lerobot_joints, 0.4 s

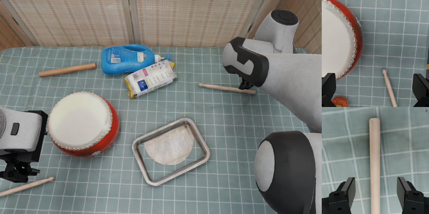R joints -6 36 -3 -99 3 135 43, 662 -359 94, 1 0 -100, -99 15 -1, 47. L joints -1 -41 1 -153 -1 113 46, 332 248 319, 2 -3 -100, -100 0 -2, 85. Camera 214 -44 869, 40 0 -92, 1 -100 0
{"right_j1.pos": -6.3, "right_j2.pos": 35.8, "right_j3.pos": -3.3, "right_j4.pos": -99.1, "right_j5.pos": 2.7, "right_j6.pos": 134.9, "right_j7.pos": 42.9, "right_grip.pos": 55, "left_j1.pos": -0.6, "left_j2.pos": -41.2, "left_j3.pos": 1.0, "left_j4.pos": -153.5, "left_j5.pos": -1.0, "left_j6.pos": 113.1, "left_j7.pos": 45.6, "left_grip.pos": 100}

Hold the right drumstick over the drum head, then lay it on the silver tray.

{"right_j1.pos": -6.5, "right_j2.pos": 42.2, "right_j3.pos": -2.9, "right_j4.pos": -97.3, "right_j5.pos": 2.8, "right_j6.pos": 139.0, "right_j7.pos": 42.5, "right_grip.pos": 55, "left_j1.pos": -0.6, "left_j2.pos": -41.2, "left_j3.pos": 1.0, "left_j4.pos": -153.5, "left_j5.pos": -1.0, "left_j6.pos": 113.1, "left_j7.pos": 45.6, "left_grip.pos": 100}
